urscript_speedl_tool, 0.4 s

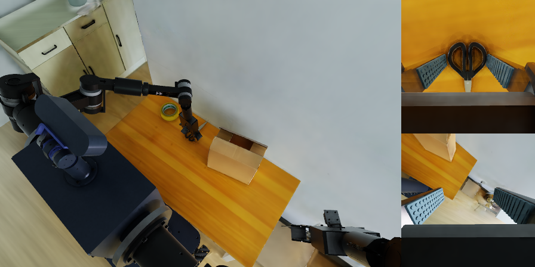R 309 647 87, 19 95 24, 98 -18 -7, 84. L -36 1161 652, 6 100 6, -72 0 69, 73. Camera 1171, 1 87 50, 100 -1 0

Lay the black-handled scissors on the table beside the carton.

speedl(in_tool([0.000, 0.000, 0.000, 0.00, 0.00, 0.00]), a=5) # right
rq_move(0) # right
speedl(in_tool([0.000, 0.000, 0.000, 0.00, 0.00, 0.00]), a=5) # left
rq_move(63) # left
